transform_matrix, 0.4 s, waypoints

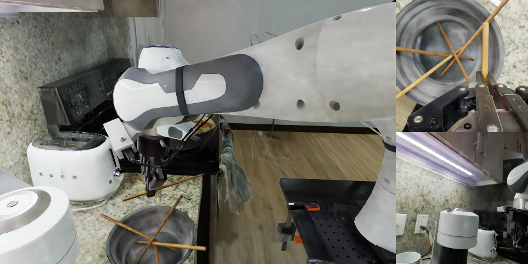R 606 -1 105, 14 4 -99, 51 -86 4, 7. Camera 462 489 491, 4 -91 -41, -100 -5 0
matrix: 0.846 0.514 0.141 0.606 0.513 -0.857 0.044 -0.001 0.144 0.036 -0.989 0.105; gripper: 0.007

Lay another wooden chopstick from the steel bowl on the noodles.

matrix: 0.778 0.620 0.100 0.583 0.617 -0.784 0.064 -0.146 0.118 0.012 -0.993 0.176; gripper: 0.000
